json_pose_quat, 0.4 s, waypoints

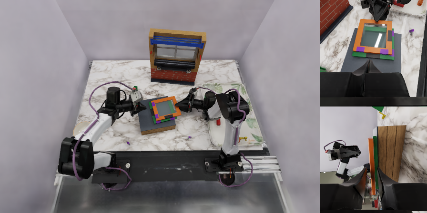R 332 -69 82, 27 96 -6, -1 -6 -100, 24. L 284 121 151, 33 -88 -35, -94 -35 0, 0. Camera -167 47 949, 50 -1 -87, -2 -100 0
{"right": {"position": [0.332, -0.069, 0.082], "rotation": [0.678, -0.723, 0.098, -0.094], "gripper": 0.024}, "left": {"position": [0.284, 0.121, 0.151], "rotation": [0.327, 0.674, -0.467, 0.469], "gripper": 0.000}}

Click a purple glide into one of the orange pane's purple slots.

{"right": {"position": [0.333, -0.069, 0.084], "rotation": [0.674, -0.726, 0.097, -0.095], "gripper": 0.000}, "left": {"position": [0.285, 0.121, 0.151]}}
